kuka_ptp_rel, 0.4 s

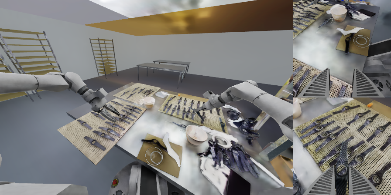R joints -22 -62 -37 -75 38 -58 36, 535 -445 123, 54 19 -82, 35 -94 1, 31. L joints -33 71 120 -83 -49 -8 -74, 345 226 193, -5 -67 -74, -100 8 -1, 57. Base. Camera -120 25 613, 87 -1 -49, 1 -100 3

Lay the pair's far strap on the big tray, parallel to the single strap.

R: PTP_REL {A1 -7.19, A2 6.45, A3 19.88, A4 1.22, A5 10.88, A6 -13.26, A7 -29.50}
R: GRIP(20.1)
L: GRIP(57.6)
